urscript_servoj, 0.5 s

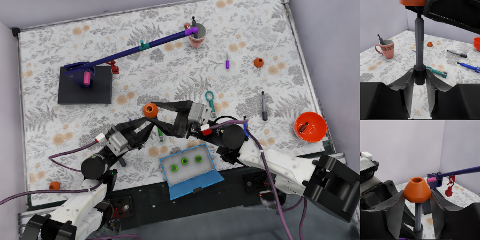R joints 50 85 37 69 -10 4, 259 56 295, 45 82 35, 87 -49 1, 38. L joints -27 78 12 82 32 -9, 258 71 205, 50 -83 24, -86 -51 0, 18. Camera 116 9 883, 18 -3 -98, -18 -98 0
servoj([0.8686, 1.4762, 0.6497, 1.1961, -0.1806, 0.0712]) # right
rq_move(150) # right
servoj([-0.4657, 1.3536, 0.2063, 1.4383, 0.5574, -0.1643]) # left
rq_move(206) # left

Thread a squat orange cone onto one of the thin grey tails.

servoj([0.8656, 1.4964, 0.6286, 1.2560, -0.1811, 0.0725]) # right
rq_move(255) # right
servoj([-0.4672, 1.3538, 0.2066, 1.4407, 0.5618, -0.1616]) # left
rq_move(255) # left
